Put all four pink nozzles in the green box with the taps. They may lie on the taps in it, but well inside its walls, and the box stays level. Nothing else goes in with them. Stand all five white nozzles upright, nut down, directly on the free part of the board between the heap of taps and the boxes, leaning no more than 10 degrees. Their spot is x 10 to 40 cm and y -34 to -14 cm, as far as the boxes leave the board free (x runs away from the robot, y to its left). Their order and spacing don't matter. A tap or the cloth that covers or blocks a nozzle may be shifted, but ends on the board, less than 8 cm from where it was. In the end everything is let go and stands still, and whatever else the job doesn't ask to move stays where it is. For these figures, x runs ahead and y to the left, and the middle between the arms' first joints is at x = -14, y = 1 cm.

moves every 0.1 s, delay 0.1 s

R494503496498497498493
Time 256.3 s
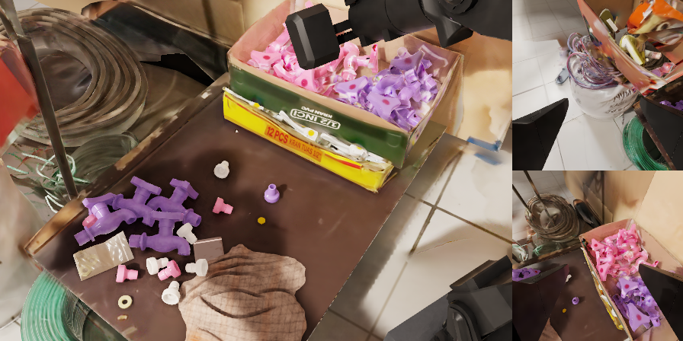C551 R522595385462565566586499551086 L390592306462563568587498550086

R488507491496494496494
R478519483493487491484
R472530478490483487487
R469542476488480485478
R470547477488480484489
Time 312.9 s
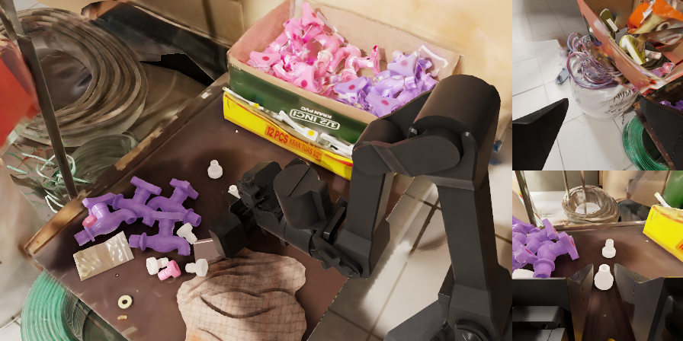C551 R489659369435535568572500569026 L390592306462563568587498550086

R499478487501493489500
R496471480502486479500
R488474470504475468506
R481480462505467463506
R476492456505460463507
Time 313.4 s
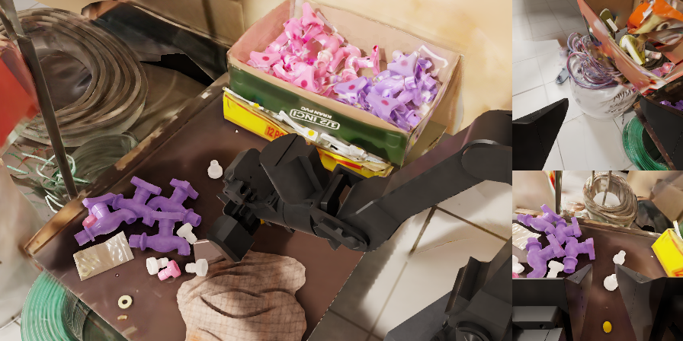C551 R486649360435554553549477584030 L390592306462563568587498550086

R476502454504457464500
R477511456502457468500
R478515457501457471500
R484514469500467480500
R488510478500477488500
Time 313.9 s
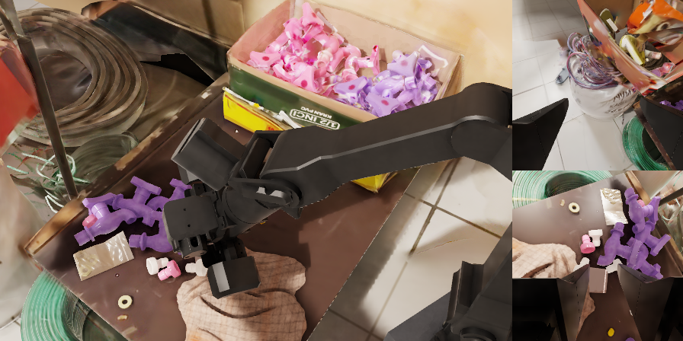C551 R476651338450586511464468588034 L390592306462563568587498550086

R495505491500490495500
R498501497500497498500
hold
hold
hold
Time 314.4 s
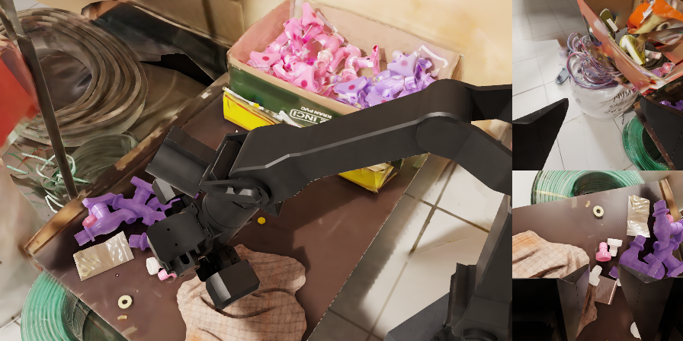C551 R474653334456590504450472582034 L390592306462563568587498550086

hold
R496505501
R492511502
R488518502
R486522502
R490517502
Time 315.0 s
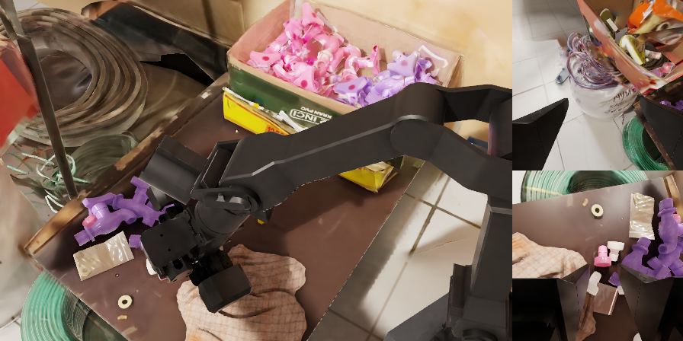C551 R470660335456590504450472582034 L390592306462563568587498550086

R494509501
R497503501
R499501500
R500500500500501500495
R501500500500501500495
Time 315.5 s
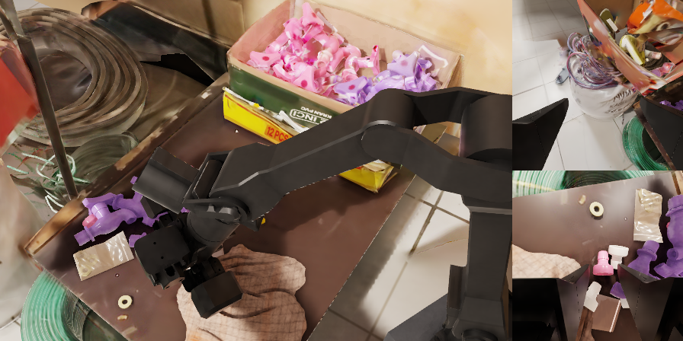C551 R469663335456590504450472582033 L390592306462563568587498550086

R501500500500500500490
R500500500500500500490
R500500500500500500495
R500500501500500500490
R500500500500500500495
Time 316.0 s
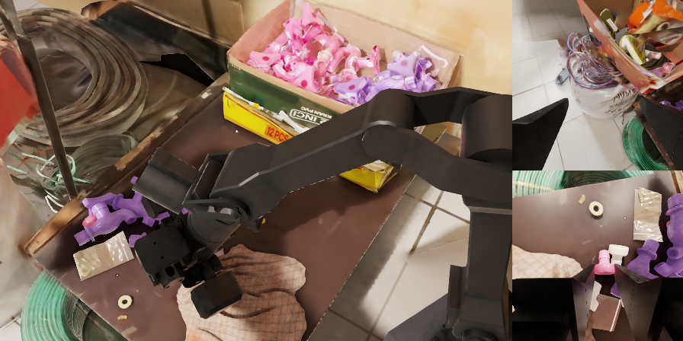C551 R469663335456590504450472582022 L390592306462563568587498550086

R499500500500500500495
R500500500500500500490
R500500500500500500495
R501501499500500500495
R500500500500500500495
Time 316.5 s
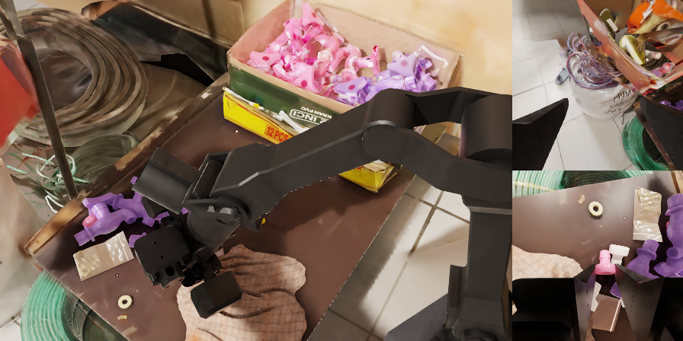C551 R469663335456590504450472582020 L390592306462563568587498550086

R504493500500500500505
R507485500
R509482499
R510483498
R506490498
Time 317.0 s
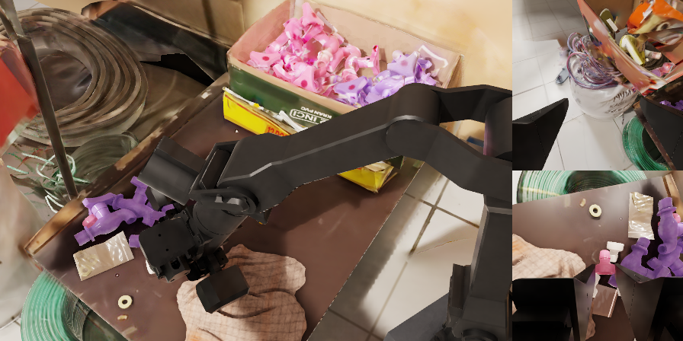C551 R471657335456590504451472582020 L390592306462563568587498550086

R502497499
hold
hold
R505493505500502500500
R510485510500505499500
R521470521499510498500
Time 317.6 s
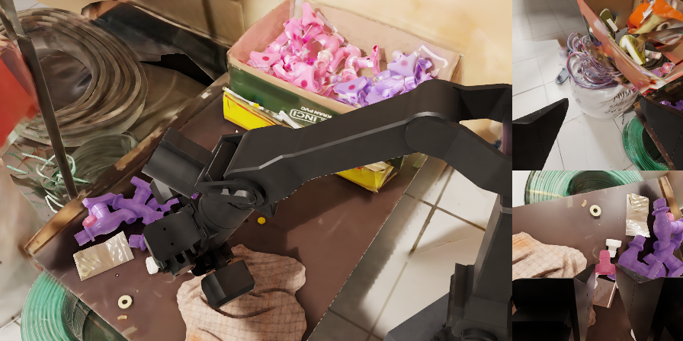C551 R474654336457590505452472583020 L390592306462563568587498550086

R530459529498514497500
R538454537498518496500
R541455540498520496500
R544460542498522496500
R545461543498522497500
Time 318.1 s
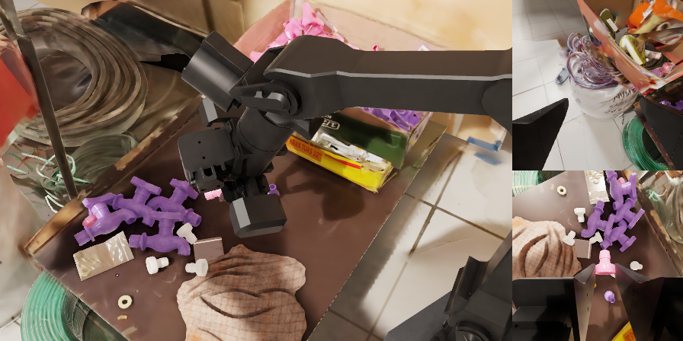C551 R489634353465593513475477594020 L390592306462563568587498550086

R547466544497523497500
R548468545497524497500
R549473547497525497500
R550476548497525497500
R551483549496525497500
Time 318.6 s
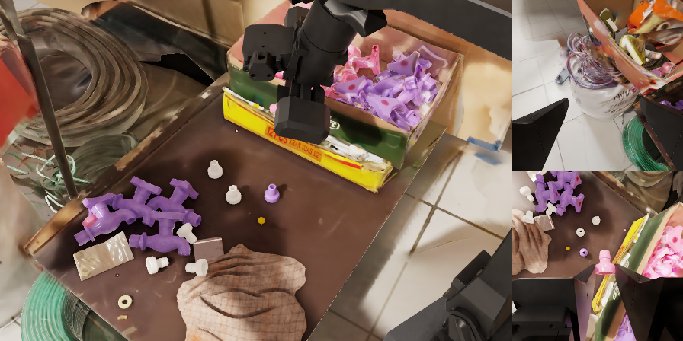C551 R512617376477595521514482597020 L390592306462563568587498550086

R552487550496525497500
R552497549496524497500
R551504549497523498500
R545518542496519498500
R538528536495515498500
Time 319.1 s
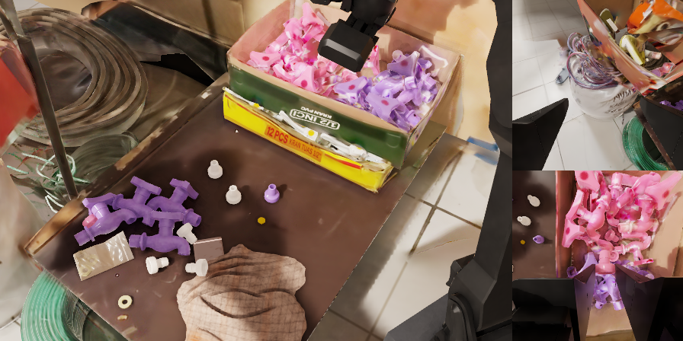C551 R537615401491597521552486584020 L390592306462563568587498550086

R523534522494509498500
R511535512494505499500
R503525503496501499500
R501516500
R500506500
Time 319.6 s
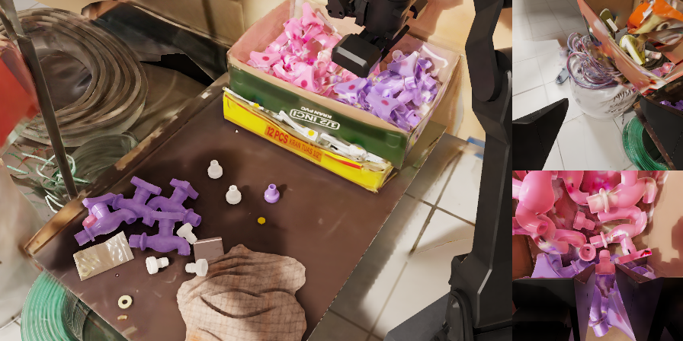C551 R546630409496599514561491579020 L390592306462563568587498550086

hold
R500500500500500500514
R500500500500500500514
R500500500500500500509
hold
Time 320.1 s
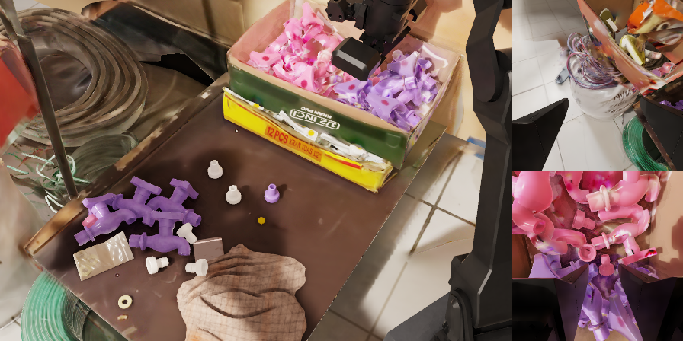C551 R546631409496599514561491579035 L390592306462563568587498550086

hold
hold
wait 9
R500492499
R499485499
R492474490502499500500
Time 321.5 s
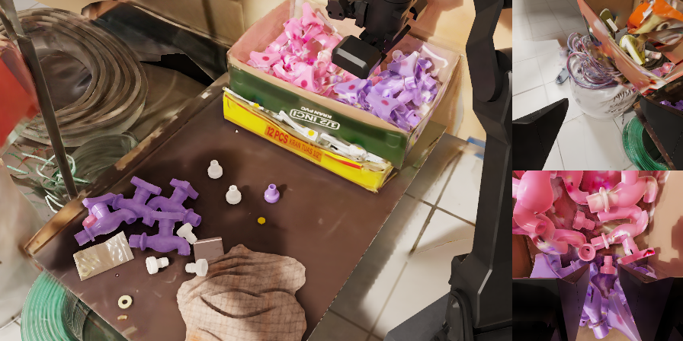C551 R545629408496599514561491579034 L390592306462563568587498550086

R485468482503498501500
R472473469503496501500
R463480460502495501500
R456492453500492500495
R454497452498490500495
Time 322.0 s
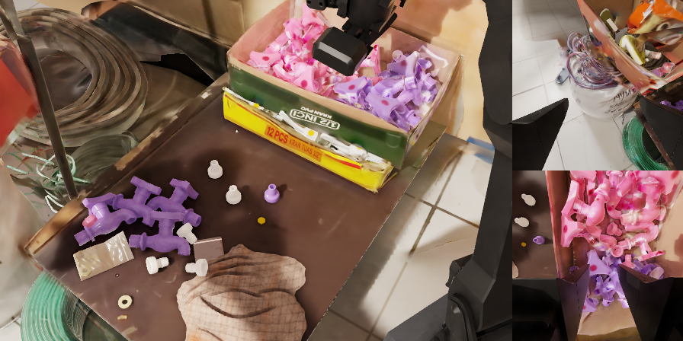C551 R533617395494598517555489582032 L390592306462563568587498550086

R453504452496489498495
R453507452496489497500
R454513452496488496500
R454516453496488496500
R455521455496488496500
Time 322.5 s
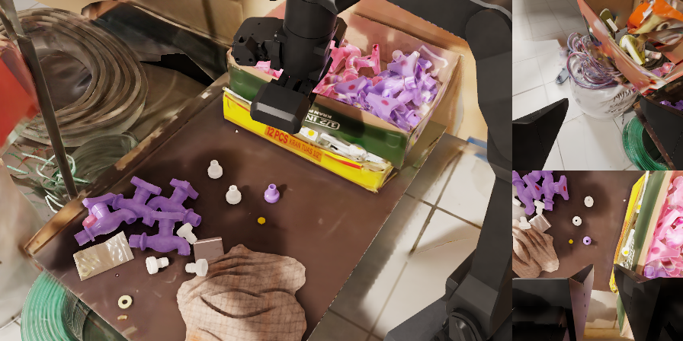C551 R510620370496599511537492592024 L390592306462563568587498550086

R455524456497488495500
R456529458498489494496
R457531459498491494500
R458535461497493492500
R459538463497494490500
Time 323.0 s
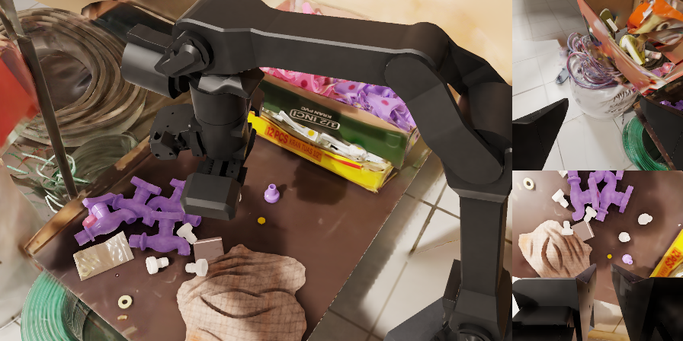C551 R489633348504600506519493598019 L390592306462563568587498550086

R464541469498495489500
R467542473499497489500
R477533482499499491500
R486523489500499494500
R495510496
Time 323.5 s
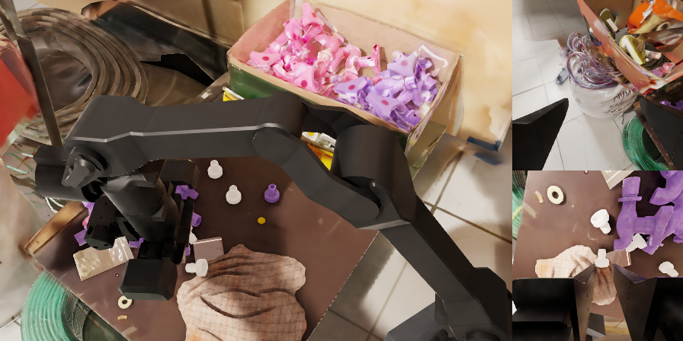C551 R474652335521598505511493599020 L390592306462563568587498550086

R498503499
hold
hold
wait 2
R502506501
R503514501501501500500
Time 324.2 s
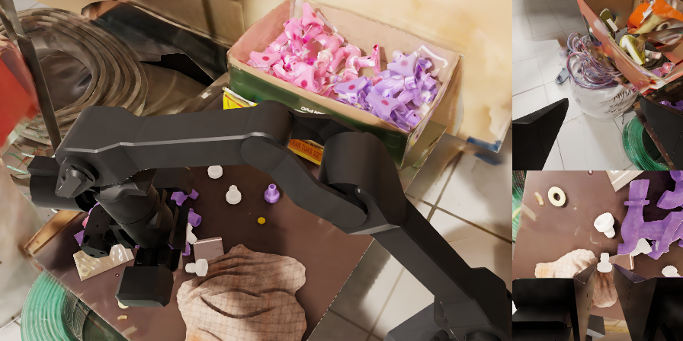C551 R473654334523597505510492599020 L390592306462563568587498550086

R505522502
R505526503
R504519502
R503511501
R501504500
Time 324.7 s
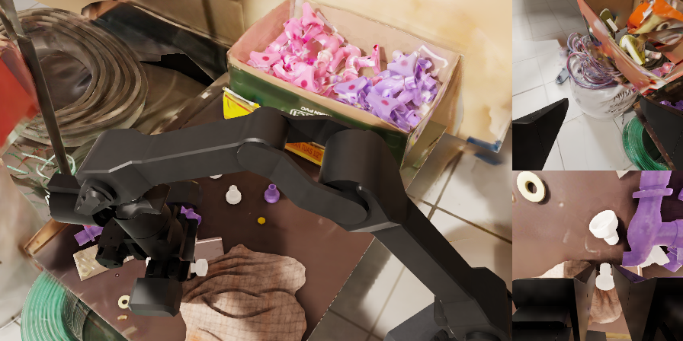C551 R475663335522597506512491599020 L390592306462563568587498550086

hold
R500500500500500500495
R500500500500500500495
R500500500500500500491
R500500500500500500493
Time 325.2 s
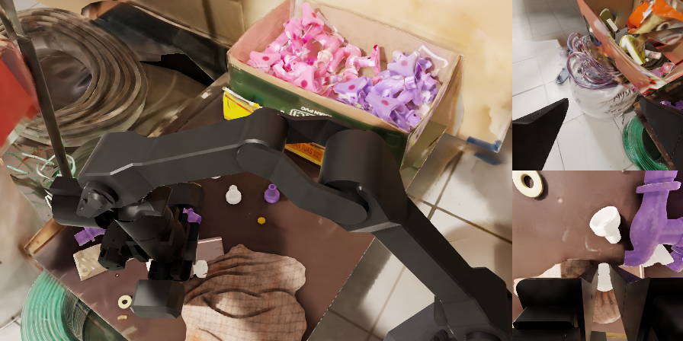C551 R476664335523597506512491599013 L390592306462563568587498550086

R500500500500500500493
R500500500500500500495
R500500500500500500495
R500500500500500500495
R500500500500500500495
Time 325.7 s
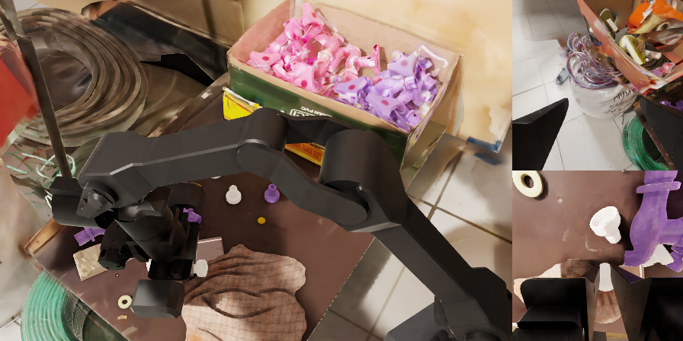C551 R476664335523597506512491599010 L390592306462563568587498550086

R500500500500500500505
hold
hold
hold
R500492500
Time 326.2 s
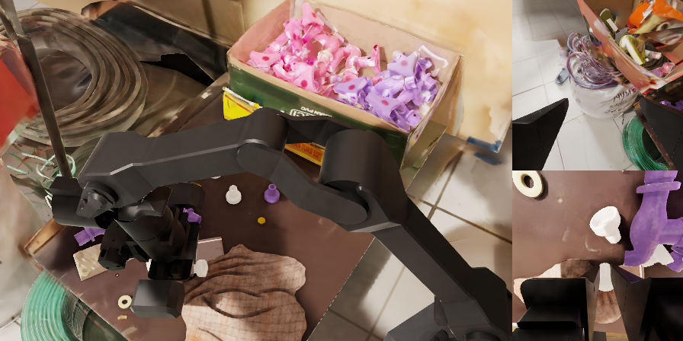C551 R476664335523597506512491599010 L390592306462563568587498550086

R499484500
R498480500
R498479499
R499488499
R500495499
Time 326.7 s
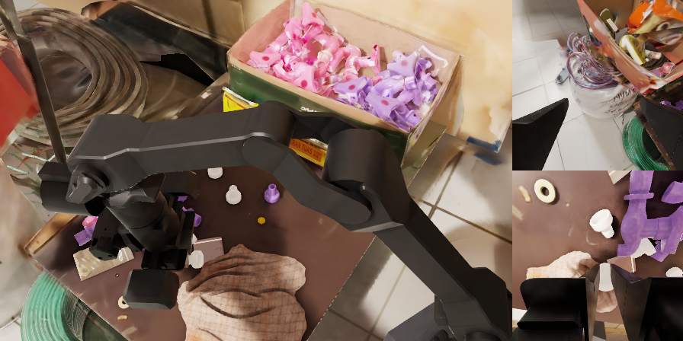C551 R475656335523597506512492599010 L390592306462563568587498550086

hold
hold
hold
R503492503503502505500
R506483506506503510500
R516468515511507520500
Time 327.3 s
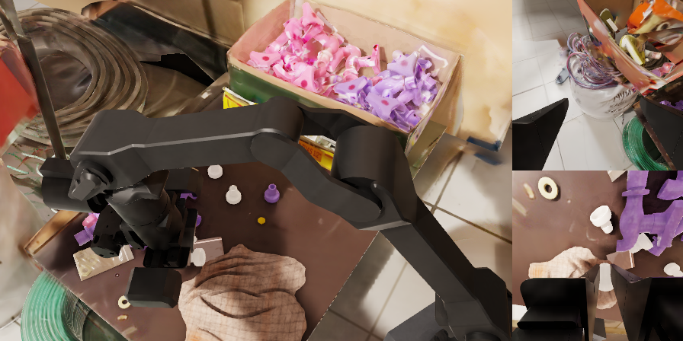C551 R476654335519598508513490599010 L390592306462563568587498550086

R525456523515511528500
R535457532518517534500
R542463537520520535500
R548482541521523535500
R550495543521525535500
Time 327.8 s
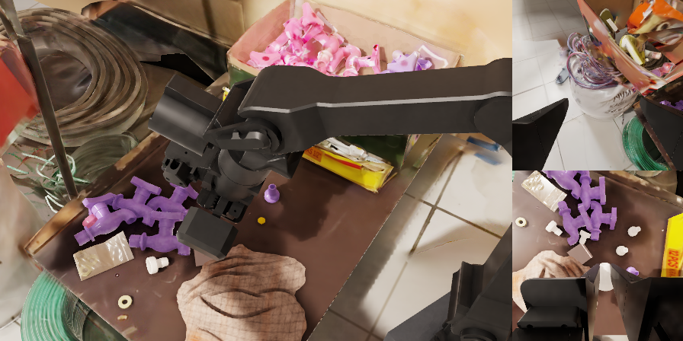C551 R493635352470586541550478584010 L390592306462563568587498550086

R548517540521525535500
R546530537522525534500
R536542529520521531500
R528544524518517528500
R516537515512510518500
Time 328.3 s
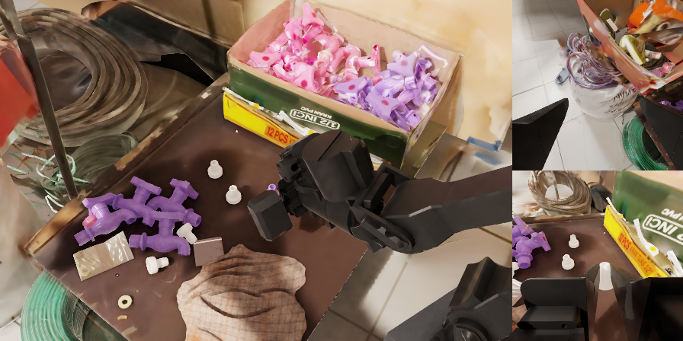C551 R511649368457548576584492553010 L390592306462563568587498550086

R508527509507505510500
R501518504502502503500
R501511501
R499503501
hold
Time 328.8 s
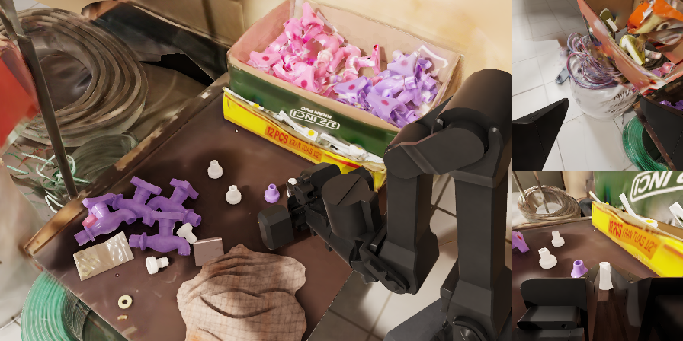C551 R514659372457535583589499546010 L390592306462563568587498550086

R500500501501500500516
R500500500500500500516
R500500500500500500510
hold
hold
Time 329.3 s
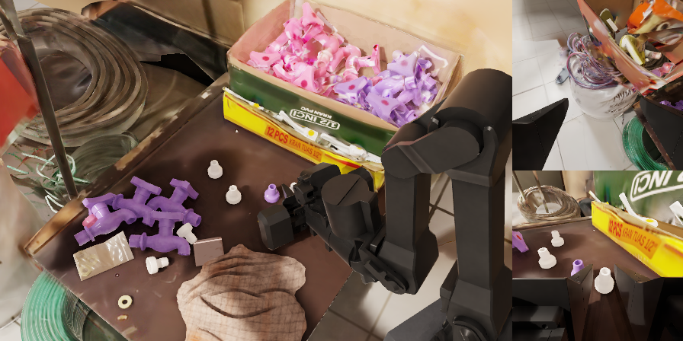C551 R513659372457534583589499546026 L390592306462563568587498550086

hold
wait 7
R501494498
R501488496499500501500
R496474490491500507500
R490463485483500512500
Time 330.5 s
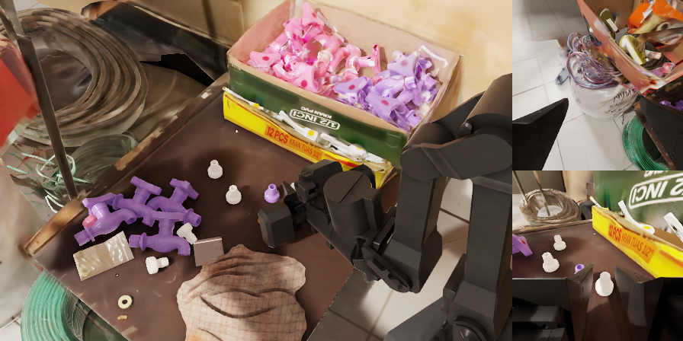C551 R513652371456533583589504546026 L390592306462563568587498550086

R478457480471502518500
R467455476463503522500
R457458472459506522500
R453469469457507519500
R449484466457511515506
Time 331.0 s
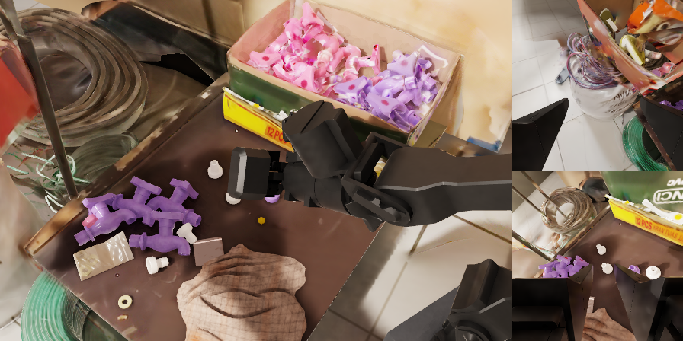C551 R499636360448561560584549524026 L390592306462563568587498550086

R447496465456514511506
R448515464456519506500
R451526467457523502500
R459538472460527498500
R465543477462530495500
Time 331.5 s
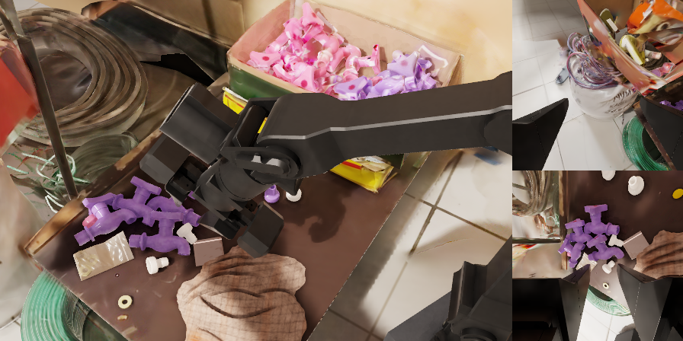C551 R474640342453586522573551455033 L390592306462563568587498550086

R477536484472524495500
R486524490482517496500
R494511496492508498500
R497504498497503499500
hold
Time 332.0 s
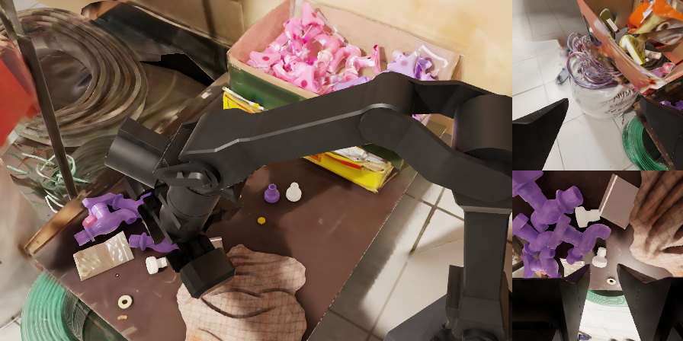C551 R466653337465594504556524420033 L390592306462563568587498550086

hold
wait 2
R497506501
R494512502500500501500
R490519502
R489523501500500502500
